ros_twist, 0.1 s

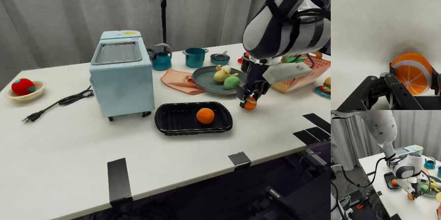R 478 -95 17, 1 0 -100, 9 100 0, 47. Camera 147 387 388, 73 -30 -62, -41 -91 -3

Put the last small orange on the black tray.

twist: {linear: {x: -0.003, y: 0.001, z: 0.047}, angular: {x: 0.01, y: -0.03, z: 0.00}}
gripper: {position: 0.006}
